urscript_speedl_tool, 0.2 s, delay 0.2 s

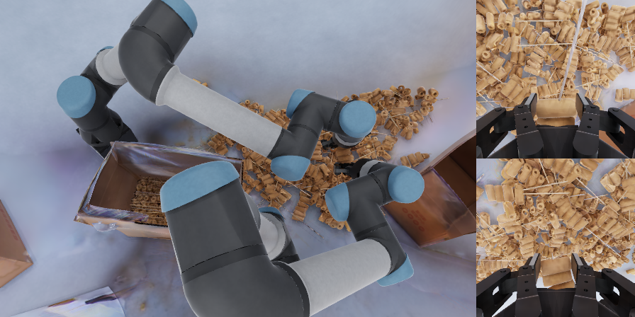R 325 870 372, -10 85 51, -99 -9 -5, 39. L 317 852 443, 20 94 28, 94 -26 22, 49. Camera 1107, 0 91 42, 100 0 0

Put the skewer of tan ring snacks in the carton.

speedl(in_tool([0.000, 0.000, 0.000, 0.00, 0.00, 0.00]), a=5) # right
rq_move(139) # right
speedl(in_tool([0.000, 0.000, 0.000, 0.00, 0.00, 0.00]), a=5) # left
rq_move(107) # left
